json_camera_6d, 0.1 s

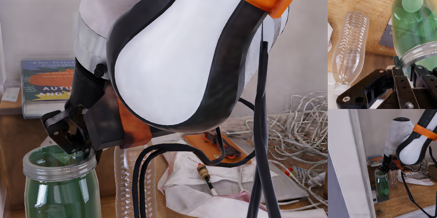R -98 61 562, -28 69 67, -83 17 -52, 13. Camera 405, 0 -95 -30
{"arm": {"position": [-0.098, 0.061, 0.562], "rotation": [0.478, 0.704, -0.525, -0.834, 0.175, -0.524], "gripper": 0.013}}

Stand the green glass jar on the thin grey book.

{"arm": {"position": [-0.104, 0.073, 0.572], "rotation": [0.470, 0.717, -0.515, -0.832, 0.165, -0.529], "gripper": 0.000}}
